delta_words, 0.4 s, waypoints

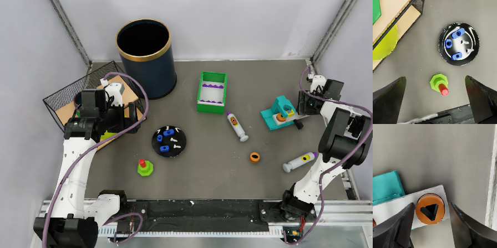R 485 920 580, -1 75 67, 100 -2 3, 51. L -232 741 417, 24 74 63, 97 -16 -17, 88. Camera 965, -3 87 48, 100 3 0

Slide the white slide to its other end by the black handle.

R up 29 near 5 tipaway 1 tipleft 1 open 1 L right 0 open 1
